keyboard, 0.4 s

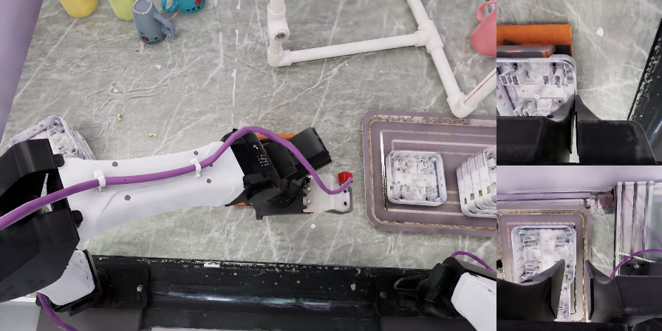R 451 555 138, 65 75 -5, -7 -1 -100, 30. L 36 657 158, 34 94 1, -3 2 -100, 2. Camera 706, -2 94 34, 100 2 0

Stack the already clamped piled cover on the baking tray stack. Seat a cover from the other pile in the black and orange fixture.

R> f1 L> r1 s1 x2
